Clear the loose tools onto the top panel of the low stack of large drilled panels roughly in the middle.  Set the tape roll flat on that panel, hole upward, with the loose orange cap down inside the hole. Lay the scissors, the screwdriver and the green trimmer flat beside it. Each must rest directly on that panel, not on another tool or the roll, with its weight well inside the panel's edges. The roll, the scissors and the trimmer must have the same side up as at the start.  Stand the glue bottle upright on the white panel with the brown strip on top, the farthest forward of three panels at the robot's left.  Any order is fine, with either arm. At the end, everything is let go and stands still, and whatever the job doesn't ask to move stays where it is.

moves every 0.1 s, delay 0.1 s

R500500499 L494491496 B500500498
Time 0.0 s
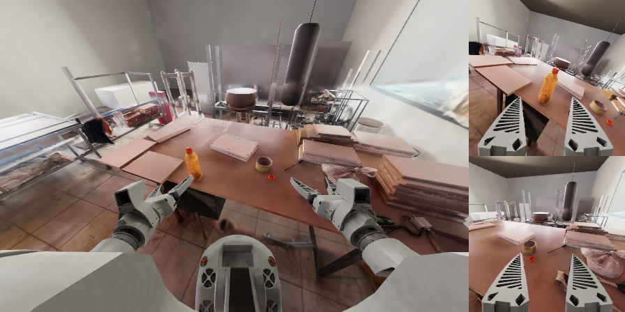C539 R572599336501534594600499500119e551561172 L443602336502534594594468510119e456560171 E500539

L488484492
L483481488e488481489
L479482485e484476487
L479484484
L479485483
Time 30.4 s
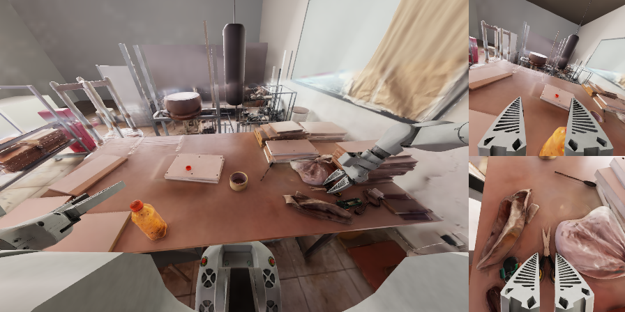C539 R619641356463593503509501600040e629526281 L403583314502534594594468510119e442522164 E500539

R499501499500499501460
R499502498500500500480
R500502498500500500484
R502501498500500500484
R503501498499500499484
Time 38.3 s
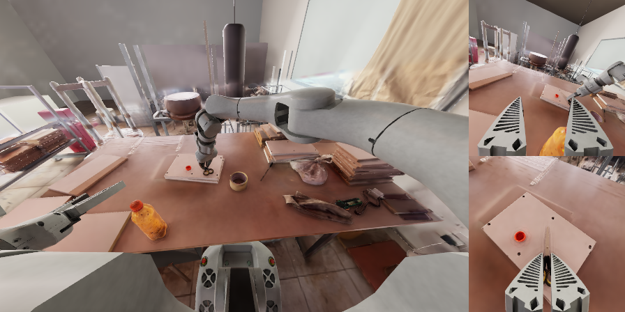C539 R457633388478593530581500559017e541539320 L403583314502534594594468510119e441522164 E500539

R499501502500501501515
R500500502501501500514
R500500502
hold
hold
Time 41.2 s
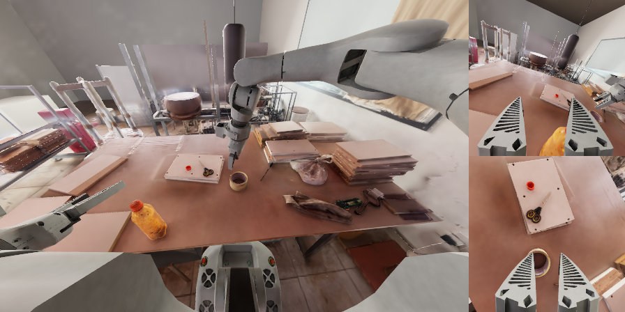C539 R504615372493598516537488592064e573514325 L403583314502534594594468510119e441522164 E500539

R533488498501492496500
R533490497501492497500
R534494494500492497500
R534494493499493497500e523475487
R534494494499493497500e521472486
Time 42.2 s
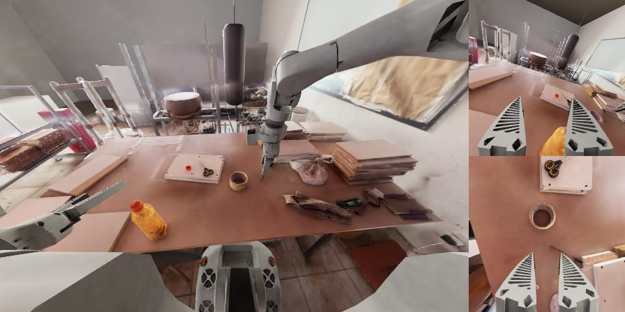C539 R538613362501599511510489599064e596497313 L403583314502534594594468510119e441522164 E500539

R532494493500494497500
R532494494500494497500
R532495494500494497500
R532495493501495497500
R531495493501495497500
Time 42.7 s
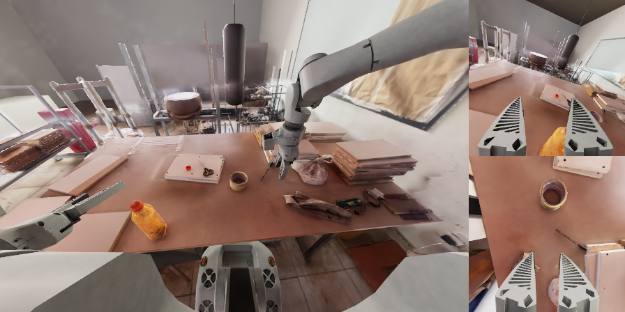C539 R556613357507599509500491600064e606493305 L403583314502534594594468510119e441522164 E500539

R531495493500495496500
R531495493500495496500
R531496493501496496500e517499481
R531496492501496496500e517501481
R533498490500497495500
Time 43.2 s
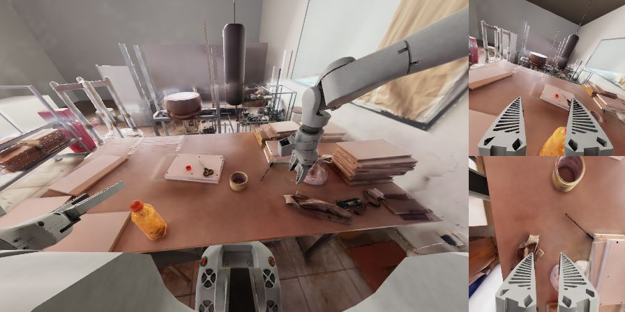C539 R572613351513599508492493599064e613491296 L403583314502534594594468510119e441522164 E500539

R533498491501497495500
R531498493501497495500
R531498492501498494500
R531498492501498493500
R532499492501498493500
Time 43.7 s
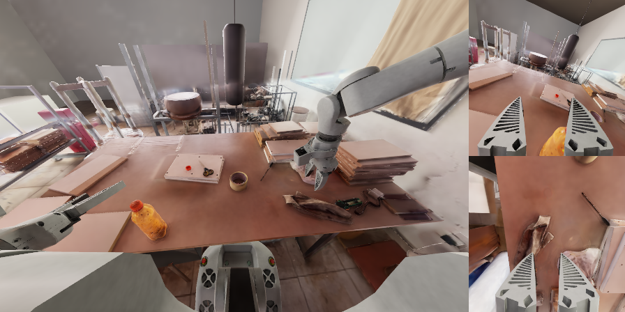C539 R588615343522597507487496599064e618490289 L403583314502534594594468510119e441522164 E500539

R534499493502499492500e509504488
R534500492502499492500e509506490
R533504488501501491500
R532503491501501491500
R522501496501500494500
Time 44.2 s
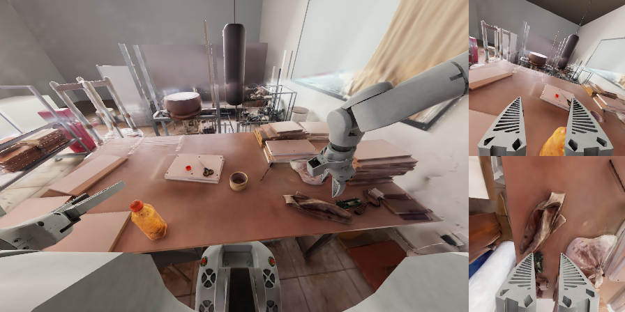C539 R604617337535593508486497599064e621491286 L403583314502534594594468510119e441522164 E500539

R518503496501500494500
R520504497501501492500e499509508
R521506494501501492500e499510509
R513504496501501495500
R510504498500500496500
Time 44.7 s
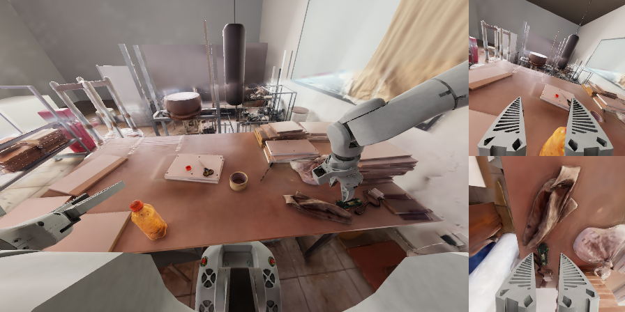C539 R612620334544589508486498599064e620493288 L403583314502534594594468510119e441522164 E500539

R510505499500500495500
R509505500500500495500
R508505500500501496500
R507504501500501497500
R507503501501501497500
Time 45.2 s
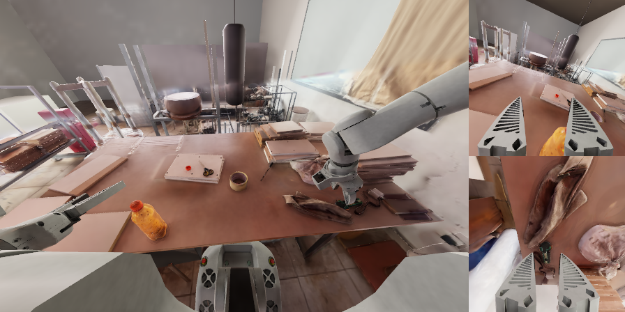C539 R615623333549587507486500599064e619496292 L403583314502534594594468510119e441522164 E500539

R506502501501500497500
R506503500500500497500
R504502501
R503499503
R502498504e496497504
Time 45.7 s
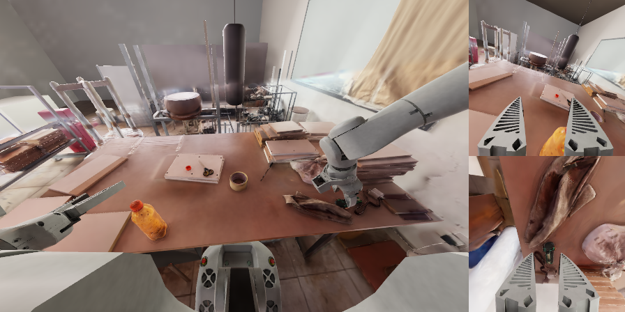C539 R617625332552585506486501599064e618497295 L403583314502534594594468510119e441522164 E500539

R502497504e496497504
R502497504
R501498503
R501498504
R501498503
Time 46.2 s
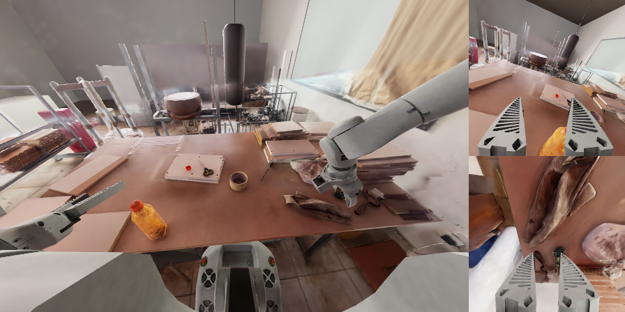C539 R617625332552585506487501599064e617497295 L403583314502534594594468510119e441522164 E500539

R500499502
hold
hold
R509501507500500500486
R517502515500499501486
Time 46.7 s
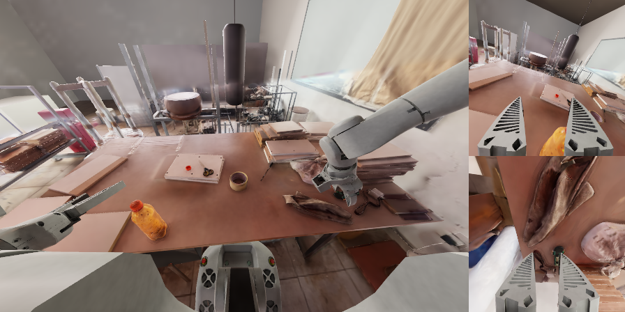C539 R619625333553585507487501599058e617496294 L403583314502534594594468510119e441522164 E500539

R522504522500498502493
R524505524500498503500
R524508523
R523510521500498502500
R521514516e511514492
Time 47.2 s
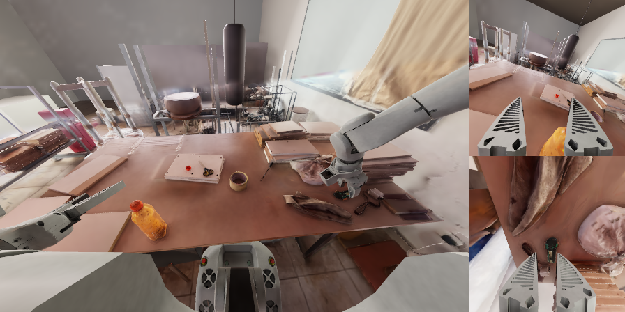C539 R632628345550586508484500599049e620495291 L403583314502534594594468510119e441522164 E500539

R519517511e512520492
R515520505499500502500
R513520503
R511518502
R510517500e509521494
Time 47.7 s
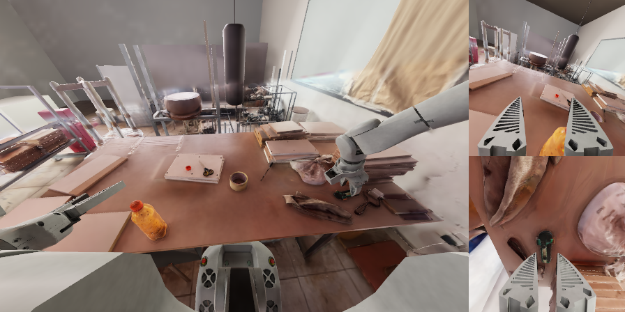C539 R640635349549587509483499599049e623502288 L403583314502534594594468510119e441522164 E500539

R507515499e510522491
R505515495
R503511496
R502508499
R500505500e505512493
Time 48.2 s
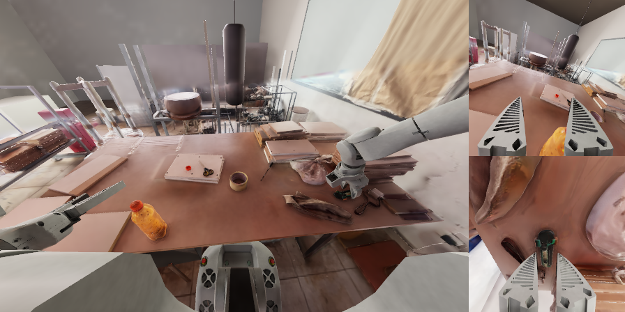C539 R643639349549587508483500599049e625508287 L403583314502534594594468510119e441522164 E500539

R499503500e505511493
R499505495499501501460
R499503497499500501460
R499502499500500500469
R499502498500500500469
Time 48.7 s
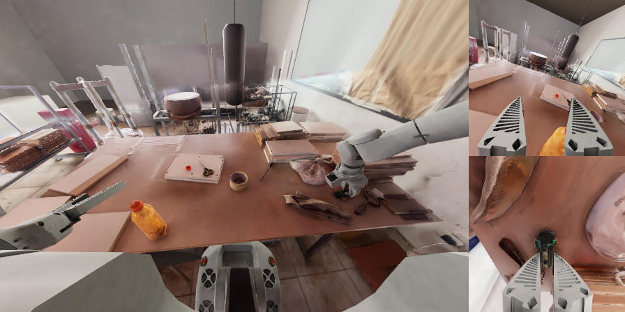C539 R643640350548587509483500599032e626510285 L403583314502534594594468510119e441522164 E500539

R498502498500500500470
R497496498
R495490498
R494482499
R493476501e506499485
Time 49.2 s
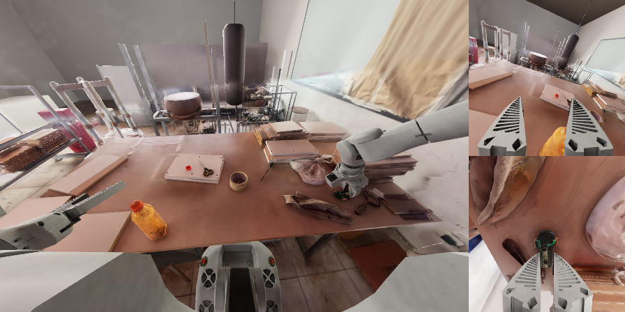C539 R641637349548587508483500598032e627509284 L403583314502534594594468510119e441522164 E500539

R493473502e508501483
R492474502
R496482503
R500492503
R501497501
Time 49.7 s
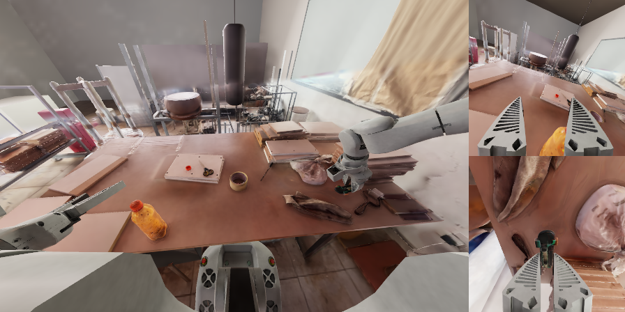C539 R638628349548587508483500598032e628507280 L403583314502534594594468510119e441522164 E500539

R501498501
R501498501
R501498501
R501499501
hold
hold
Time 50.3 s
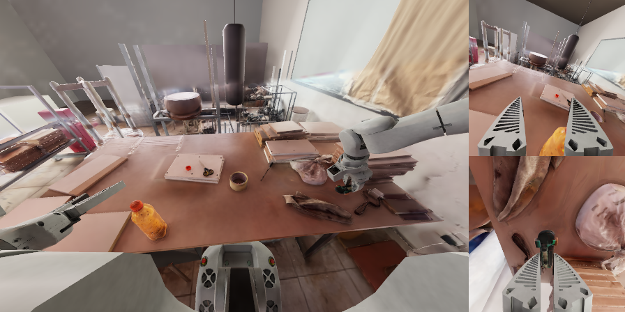C539 R639628349548587508483500599032e628506279 L403583314502534594594468510119e441522164 E500539

R495493501499496501490
R490487502498491502490
R478485503497488504490
R469485505497488505490e503497488
R465487505496489506490e503501493
R462491504496490507490
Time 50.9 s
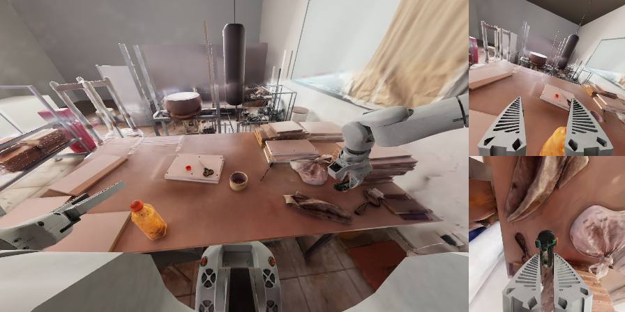C539 R629622350541590512467503594032e629503276 L403583314502534594594468510119e441522164 E500539

R463493504496490506490
R462494502495490505490
R462496502495490505490
R463499500494490505490e496500511
R463500500494491504490
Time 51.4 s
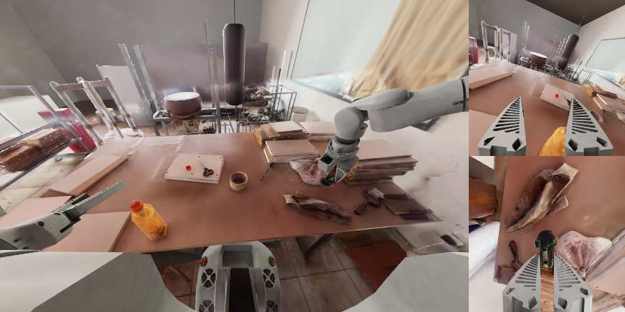C539 R610617354531594513451505587032e627502279 L402583314502534594594468510119e441522164 E500539

R464501500495491504490
R464502499495491504490
R464501501495491504490
R464502503496490503490
R464502503496490503490
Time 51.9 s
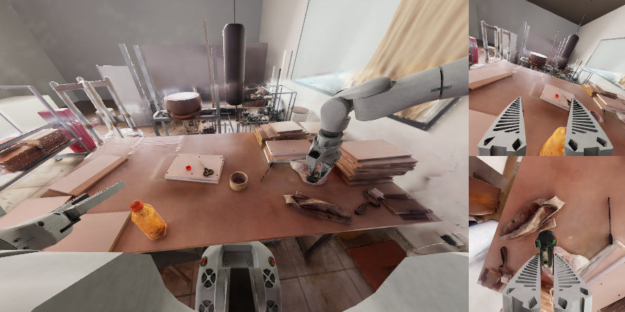C539 R593615358524596512438506578032e623500287 L402583314502534594594468510119e441522164 E500539

R463502502496491503490e482487522
R464503503496491503490e480486522
R464501505497490502490
R463501506497490502490
R463503504497490501490
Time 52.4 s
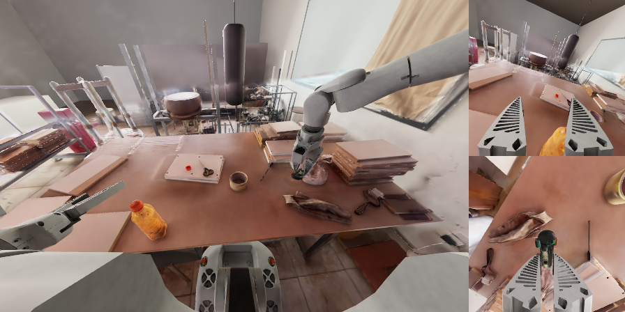C539 R575614362518598511426506567032e615496297 L402583314502534594594468510119e441522164 E500539

R464504504497490501490
R463504504497489502490
R463503505497489502490
R463503505498490501490e476496518
R463504505498490501490e475496518
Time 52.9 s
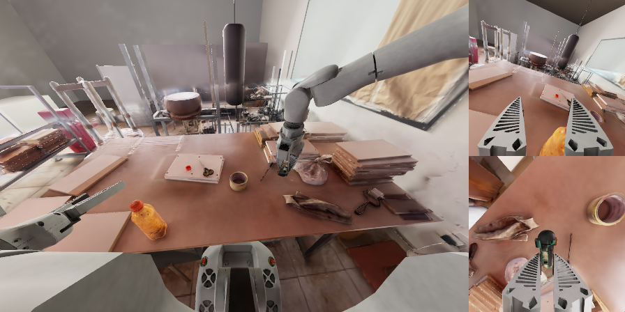C539 R558614367515598512416506553032e606495306 L403583314502534594594468510119e441522164 E500539

R463503507499489501490
R463504507499489501490
R463504506499489501490
R464504507500489501490
R464504508500489501490
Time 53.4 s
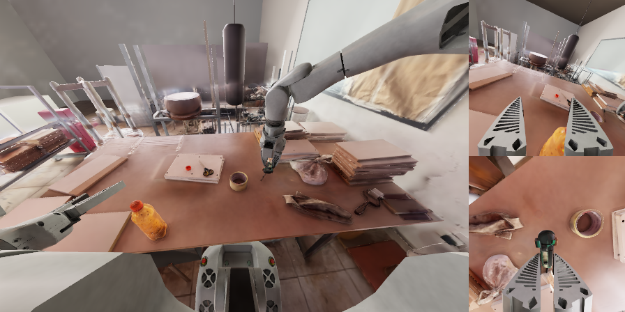C539 R540613372511598515407504538032e594495313 L403583314502534594594468510119e441522164 E500539

R464505509500488501490
R464505509501488501490
R464505508501488501490
R464505509501488501490
R464505509501488501490
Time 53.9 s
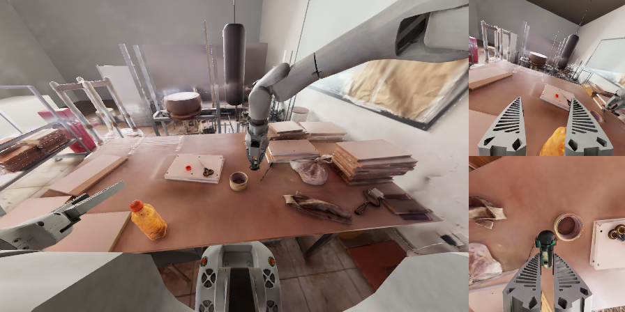C539 R523613379506598521402502519032e584498319 L403583314502534594594468510119e441522164 E500539

R465506509501488501490
R465506509502487501490
R465506509502487501490
R464506508502487502490
R465506509502487502490e483519507
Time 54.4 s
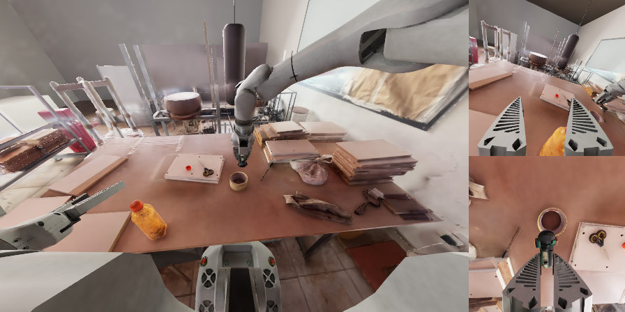C539 R506614387499596527400500498032e574503323 L403583314502534594594468510119e441522164 E500539

R465507509502488501490e483520506
R467510508502488501490
R466509508503487502490
R466508509503486502490
R466508509503486502490
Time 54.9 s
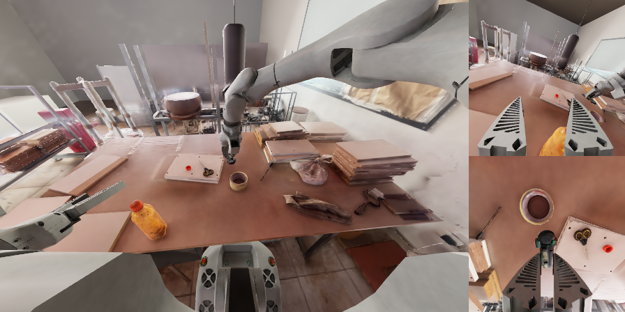C539 R490615395490594533403498477032e565510325 L403583314502534594594468510119e442522164 E500539

R466509509503486502490
R466510509504486502490
R467511509504486501490
R467512508504485501490e479522500
R470513507503485502490e481523499
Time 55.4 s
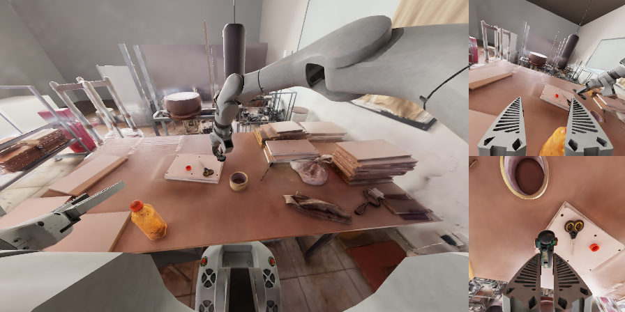C539 R473617404479590539412500453032e555516325 L403583314502534594594468510119e442522164 E500539

R472517505502486502490
R479517504502487501490
R484517501502488500490
R491520498500491500490
R495520497499495500490
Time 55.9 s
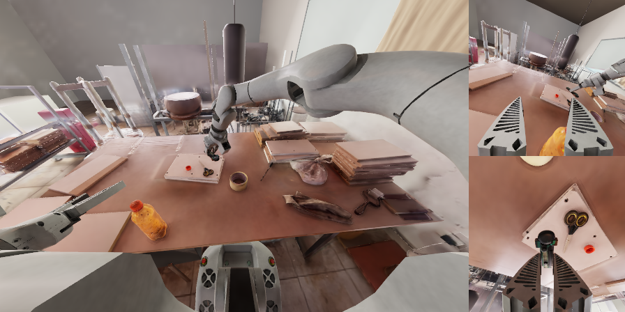C539 R463623408468587538424501435032e549523324 L403583314502534594594468510119e442522164 E500539

R499516497499497500490
R499514496
R500513497
R500512497e499514499
R500511498e499514499
